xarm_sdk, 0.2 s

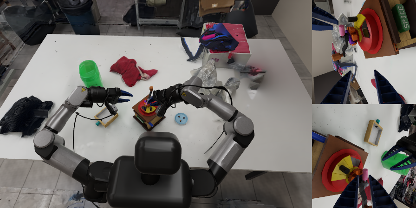R 421 29 225, 14 69 -71, 15 69 71, 18. L 467 159 207, 30 -82 -49, -14 48 -87, 41. Camera -130 -32 1051, 55 3 -83, 5 -100 0
right.set_servo_cartesian([421.3, 29.3, 225.1, 135.1, -0.3, 167.9])
right.set_gripper_position(150)
left.set_servo_cartesian([466.7, 159.2, 206.9, -119.7, 1.7, -161.0])
left.set_gripper_position(339)

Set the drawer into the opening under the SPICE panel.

right.set_servo_cartesian([420.6, 22.9, 233.6, 134.9, -0.1, 167.9])
right.set_gripper_position(147)
left.set_servo_cartesian([466.1, 172.2, 199.2, -121.9, 5.2, -161.7])
left.set_gripper_position(347)
